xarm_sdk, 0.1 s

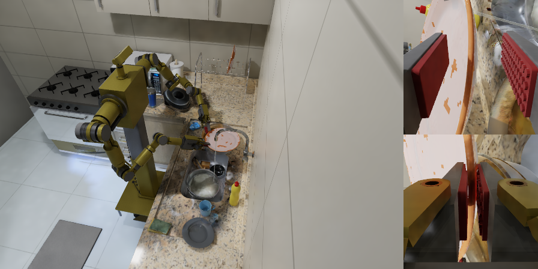R 556 -47 363, 73 50 -47, -37 -29 -88, 5. L 532 89 368, 39 -85 -35, -42 17 -89, 37. Camera 763 -1246 1634, -15 71 -69, 98 20 0
right.set_servo_cartesian([556.2, -46.6, 363.1, -118.1, -1.4, -54.8])
right.set_gripper_position(53)
left.set_servo_cartesian([532.1, 89.0, 368.2, -111.5, -16.9, -148.7])
left.set_gripper_position(374)

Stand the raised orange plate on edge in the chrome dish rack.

right.set_servo_cartesian([556.2, -46.6, 363.2, -118.1, -1.4, -54.8])
right.set_gripper_position(0)
left.set_servo_cartesian([538.3, 73.9, 363.3, -111.3, -16.9, -148.8])
left.set_gripper_position(380)
